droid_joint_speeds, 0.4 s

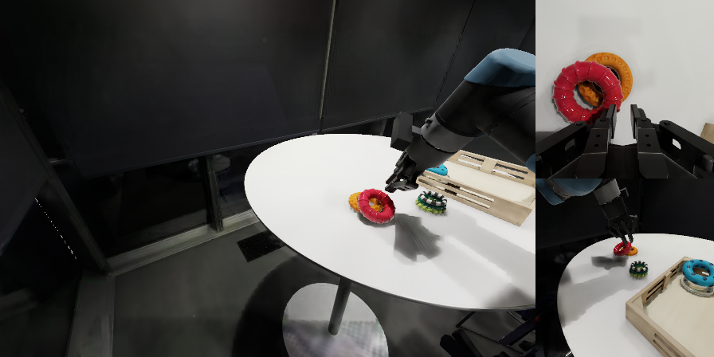R joints -187 -87 130 -158 -93 -44, 518 56 85, 42 -11 -90, 52 -78 34, 18. Camera 278 551 364, 76 -43 -50, -50 -87 -2

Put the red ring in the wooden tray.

[0.04, 0.02, 0.01, -0.04, -0.01, 0.03, 0.79]
